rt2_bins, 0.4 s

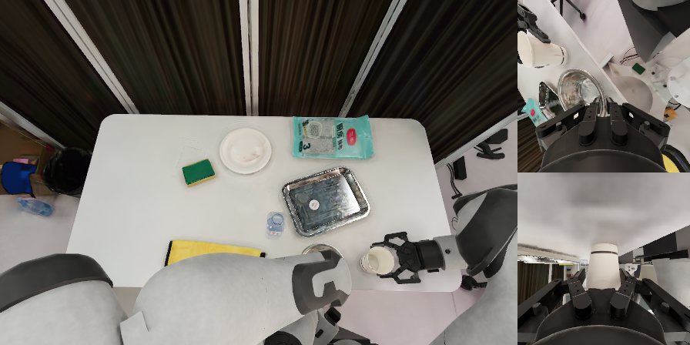R 274 -350 57, -9 94 -34, -100 -10 0, 68. L 212 -151 49, 35 -30 -89, -66 59 -46, 9. Camera 189 -5 896, 39 0 -92, 1 -100 1

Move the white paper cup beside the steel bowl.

0 128 128 128 128 128 128 51 128 128 128 128 128 128 254
